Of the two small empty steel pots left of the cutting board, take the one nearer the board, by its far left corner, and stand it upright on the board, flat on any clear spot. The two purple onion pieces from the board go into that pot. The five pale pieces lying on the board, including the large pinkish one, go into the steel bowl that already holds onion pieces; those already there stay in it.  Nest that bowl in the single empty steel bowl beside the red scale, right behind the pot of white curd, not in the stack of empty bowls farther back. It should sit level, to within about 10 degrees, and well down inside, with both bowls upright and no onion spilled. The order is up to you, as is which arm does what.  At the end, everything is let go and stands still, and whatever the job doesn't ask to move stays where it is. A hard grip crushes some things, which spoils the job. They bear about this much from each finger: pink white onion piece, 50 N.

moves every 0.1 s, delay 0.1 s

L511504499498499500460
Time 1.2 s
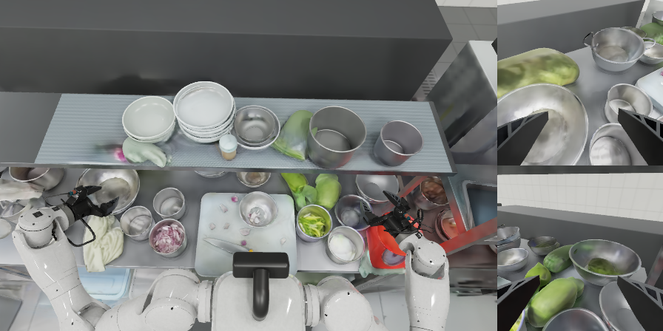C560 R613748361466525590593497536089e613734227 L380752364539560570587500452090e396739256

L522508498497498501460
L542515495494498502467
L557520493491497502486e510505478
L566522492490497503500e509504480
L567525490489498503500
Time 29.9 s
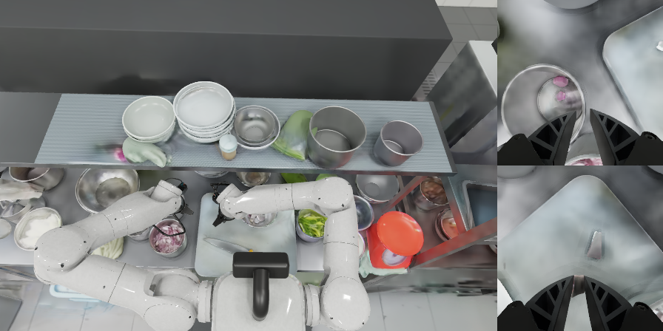C560 R482794357484597517568498574013e567706340 L438784364499596529589514456026e394682292

R553472502506507504490e557475484
R560498504507508504490e560492480
R560518504508507503490
R550526506497505501490
R539524512488503499490
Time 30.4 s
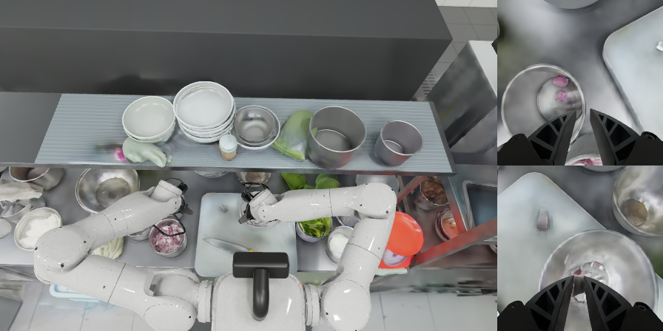C560 R509786359481593531576494565013e593699332 L438784364499596529589514456026e394682292

R522518519492503499490
R509518513496502500490
R501511504
R500504501
hold
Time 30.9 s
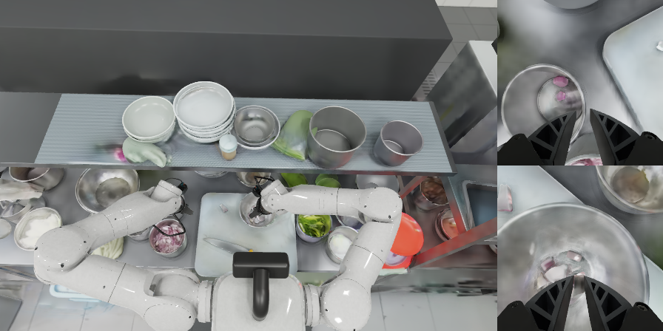C560 R517794365483596522578500563013e598703330 L438784364499596529589514456026e394682292

hold
R499501500500500500514
R500500500500500500514
R500491497502501500511
R500483494504502501500
R491480490510503502500
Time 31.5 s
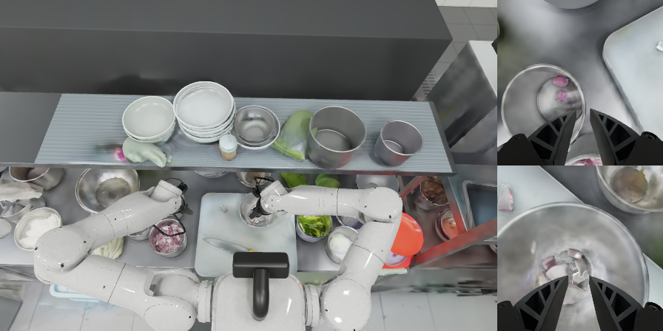C560 R517793364483596522578499562025e598703330 L438784364499596529589514456026e394682292

R483483488514505502500
R467482490507503502500
R456479498501503501500
R445482510499505501518
R438490511497505502518
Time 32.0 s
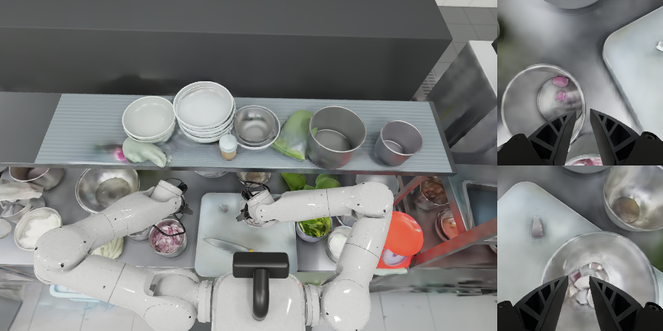C560 R506784361484592536583493555025e591700334 L438784364499596529589514456026e394682292

R447508511496504502510
R458522509495504502500
R474523505496504501500
R484518502497503500500e480508503
R493510501
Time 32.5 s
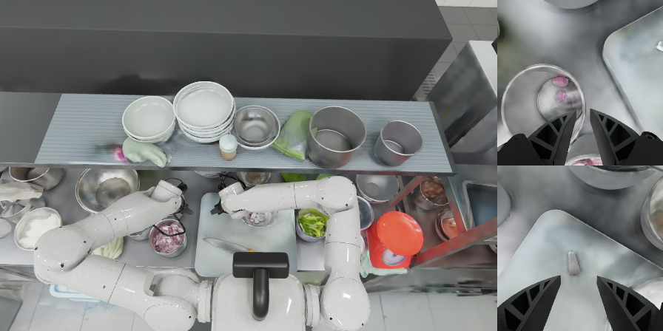C560 R482789366483594531587500549042e568705340 L438784364499596529589514456026e394682292

R499504501
hold
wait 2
R499509502500500500491
R496517504500500500491
R495523506500500500495
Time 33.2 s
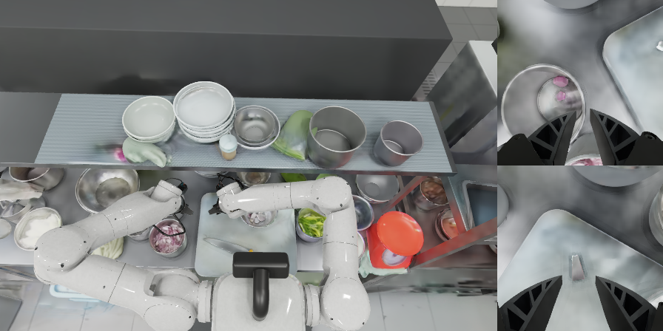C560 R480792367483594530588500548037e565706341 L438784364499596529589514456026e394682292

R494525507
R497520505
R498514503
R499506502500500500466
R500502501500500500466
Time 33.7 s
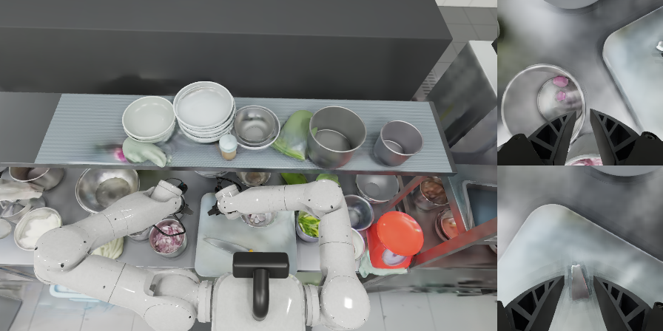C560 R478801369483594530588500548034e562711341 L438784364499596529589514456026e394682292

R500500501500500500481
R500500501500500500486
R500500500500500500486
R500500500500500500486
hold
R499489498500500499490
R499478496
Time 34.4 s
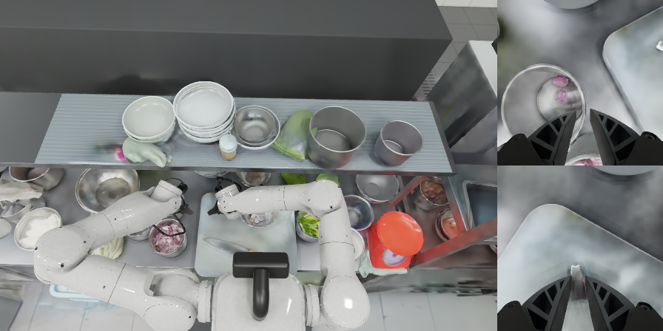C560 R479802369484594530588500548016e562711341 L438784364499596529589514456026e394682292

R498463494501500497490
R502456493501501494490
R521459492502500497490
R541468490
R558485492499501501490
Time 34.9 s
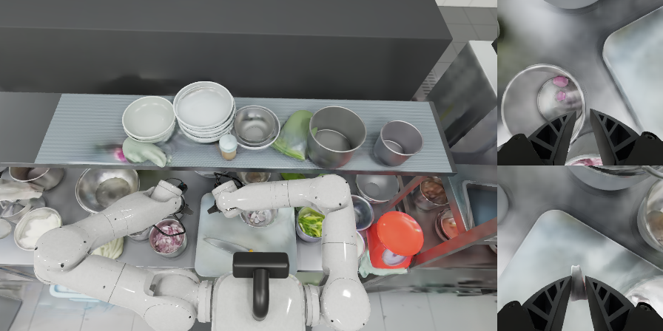C560 R485785365490595531588494548016e566702340 L438784364499596529589514456026e394682292

R559495492497500502490
R553515496495500502490
R544529500495500502490
R526530501496501500490
R511524502
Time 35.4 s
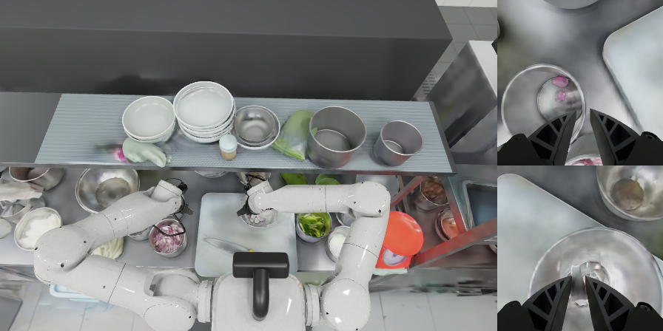C560 R509789363487596525587499549016e590702334 L438784364499596529589514456026e394682292

R501512503
R501504500
hold
hold
R500499500500500501514
R500499500500500501514
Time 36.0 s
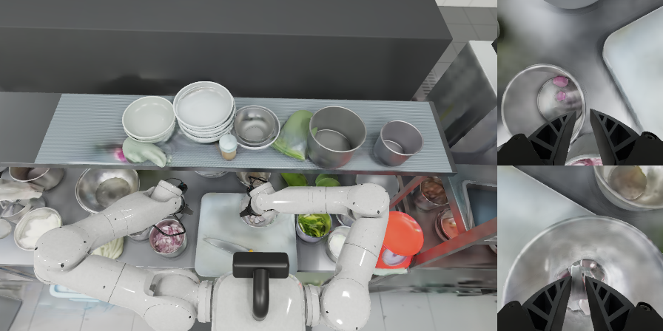C560 R510794363487596524588500548016e590704334 L438784364499596529589514456026e394682292

R501489498501499499511
R501478494
R491468486505495494495
R483465479508492488495
R471478473509489486500
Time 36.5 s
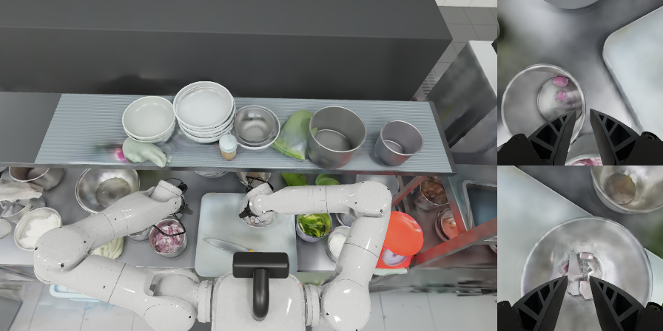C560 R510785360494596528586491551025e587699334 L438784364499596529589514456026e394682292

R469492475509489486500
R476502480506491489500e447480505
R484504488504494493500e459479500
R495503497503497496500
R498502499
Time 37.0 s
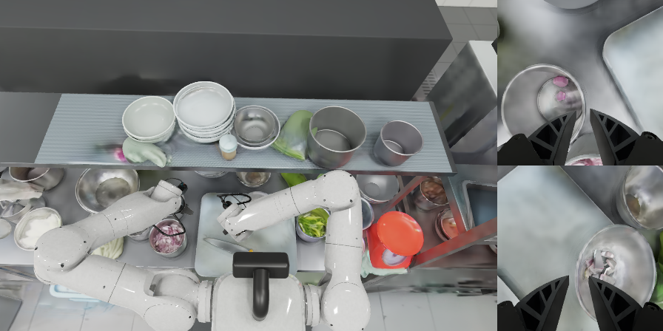C560 R499782350506592539574470560024e565689338 L438784364499596529589514456026e394682292

hold
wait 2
R501509505 L500511503
R503518509 L500523506
R504520507 L500526504
R503517505e494501500 L500523503
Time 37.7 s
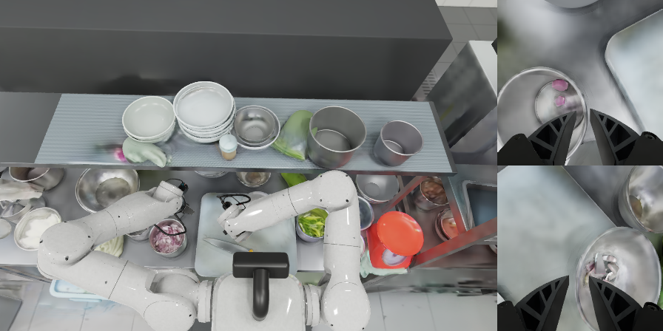C560 R499786353506592540574469560024e563690339 L438789366499595530589514457026e395682296

R501509503499501500477e493495499 L500513502500500500474
R501502502500501499477 L499505499500500500474
R500500500500500500490 L500501499500500500487
R500501500500500500495 L500501499500500500494
R500500500500500500495 L500501499500500500494
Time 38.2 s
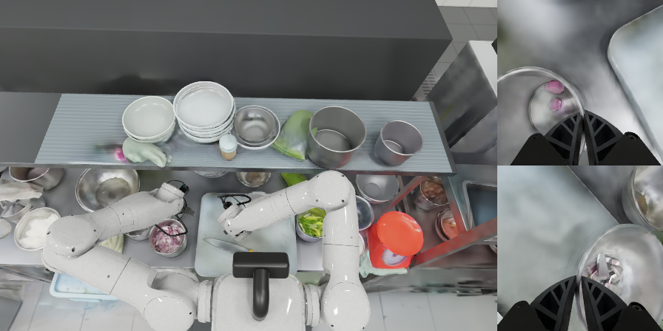C560 R499790354507592539574469560007e562690339 L438793367499595530589514457007e396683299

R501500500500500500495 L500501499500500500494
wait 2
R503492500 L501496499
R505485500500501500495 L501492500
R519473502500503500495 L506483503
R533466503500504500495 L511476504
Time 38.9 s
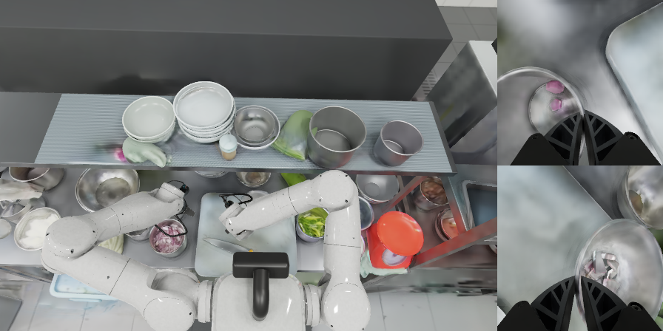C560 R502786353508592538575469559006e565687337 L438792366499596529589514457007e396682299

R546464505501504501495 L523472504
R552465504501504501495 L531472502
R557472502500504501495e558477468 L539479498
R560478502500504500495e558483463 L542486495e525478523
R564486502501504500495 L544494494
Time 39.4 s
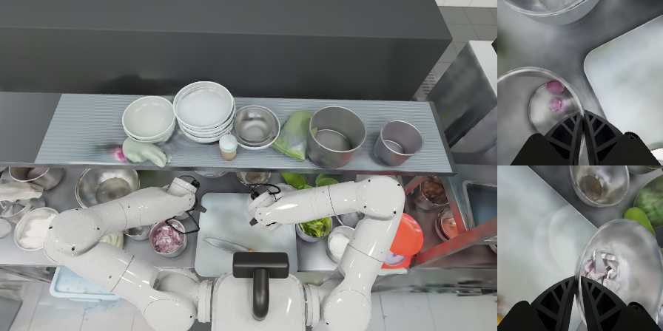C560 R527771355510592537578470554006e590677326 L452782365500596529590513458007e402675303

R563492501501504501495 L544498495
R564496498500504501495 L545501496
R564496499500504500495 L546502497
R564497499500504501495 L543502498
R563498499500504501495 L539501499
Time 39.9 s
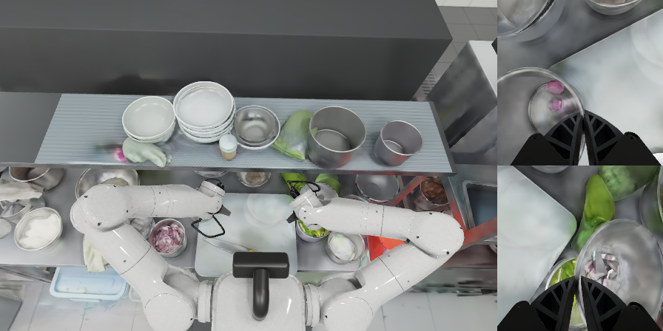C560 R559767355513592537580468550006e618683302 L473781362499596529589514458007e417669317

R562504499500505501495e530535439 L534502498
R561508501501506502495e514501445 L530503499
R554512501500506501495 L522507500
R556514502500505500495e501483464 L516510501
R546513501500504499495e498483475 L508509500
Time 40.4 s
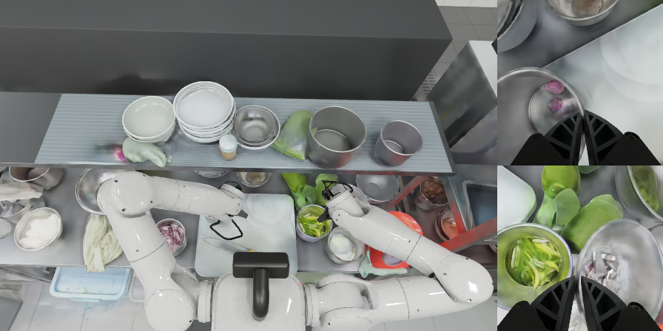C560 R583769355513592537583470546006e630692279 L487783361499596530589514457007e429669325

R534510500499503499495 L504507501
R516504500 L502503502
R506500501e498492500 L501501502
R502499501e498492501
R502499500
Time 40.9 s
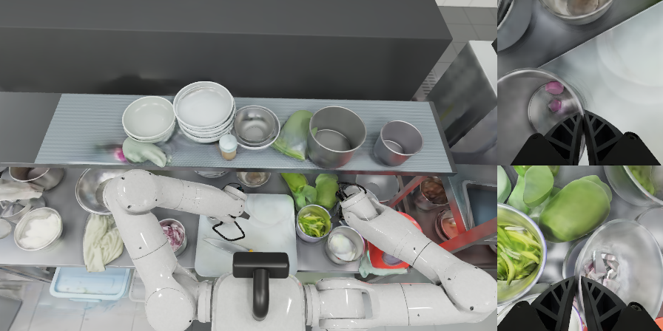C560 R596773355514592536585470543006e629687273 L489786361499595530589514457007e431670327

hold
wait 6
R501508500502500499495 L501501501499500500514
R502517500 L501501501499500500513
R501529496502500498495e498495511 L500489498500500500510
R502533496504500498495e497495514 L499476495
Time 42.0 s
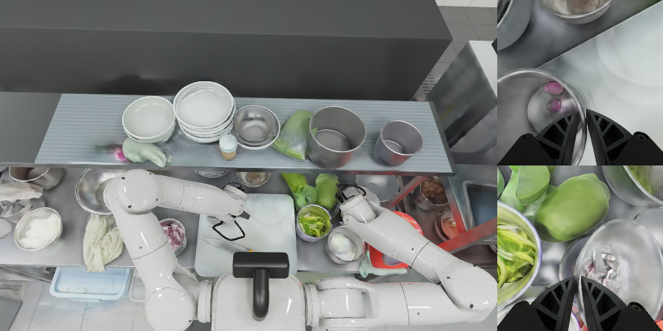C560 R597777356516591539585467542006e629687274 L489786361499596529589514457018e431670327

R503530494502500497495 L495464499500500499526
R502527495501500498495 L491459504501500499526
R498520499e501508510 L488467510502500499515
R499514500e499501510 L488478511e481499486
R501506500 L492489507e488503494
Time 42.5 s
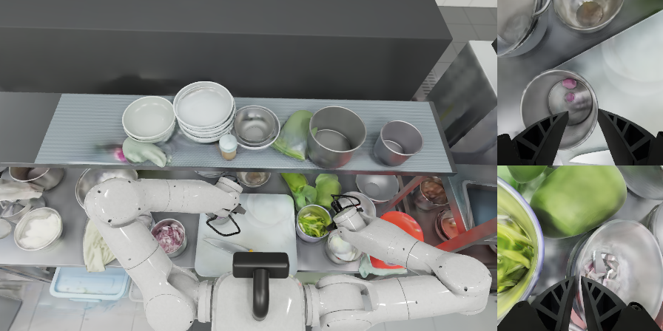C560 R597789355518588543583463541006e629689279 L485773361499596529589514456044e425664318

R501502500 L499495504
L501497502
L501498502
L501498502
L501498502
L501498501
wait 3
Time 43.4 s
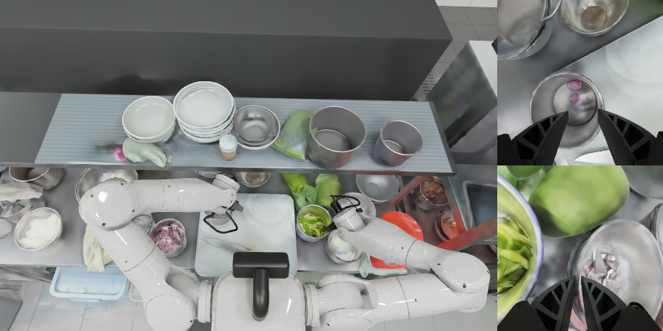C560 R598791355519588543583462541006e629689280 L483770363499596529589514456044e422664317

hold
R500500500501500500514
R500500500501500500513
R497486496499500500510
R494472494
R492465498499499500528
R491466499498500501528e486465495
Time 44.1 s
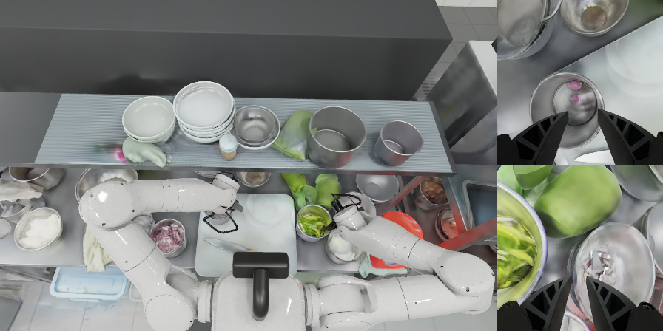C560 R596784354519589542584463541024e627683279 L483770363500596529589514456044e422664317

R486473506497500503515e486471505
R484481510496500503500
R490491507
R497496504e496494504
Re497495502
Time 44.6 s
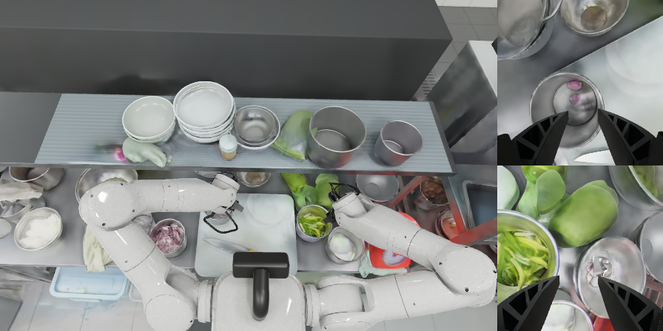C560 R590774356515592537585469542045e623674280 L483770363500596529589514456044e422664317

hold
hold
hold
hold
hold
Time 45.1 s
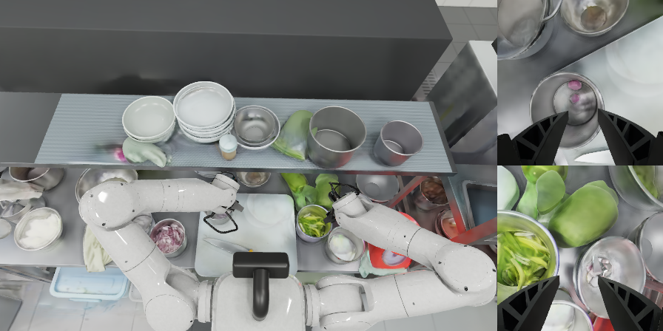C560 R590774356515592537585469542045e622673281 L483770363499596529589514456044e422664317

hold
hold
hold
hold
hold
